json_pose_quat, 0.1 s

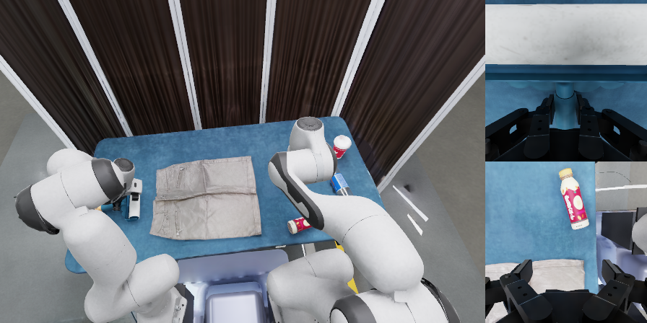R 318 -256 290, -5 0 -100, -100 2 5, 85. L 414 495 28, -4 42 -91, -99 -12 -1, 26. Camera -164 -46 1181, 56 -3 -83, -6 -100 0
{"right": {"position": [0.318, -0.256, 0.290], "rotation": [0.016, 0.701, -0.712, -0.017], "gripper": 0.085}, "left": {"position": [0.414, 0.495, 0.028], "rotation": [0.146, -0.730, 0.649, 0.158], "gripper": 0.026}}

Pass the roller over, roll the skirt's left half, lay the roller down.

{"left": {"rotation": [0.145, -0.729, 0.650, 0.158], "gripper": 0.000}}
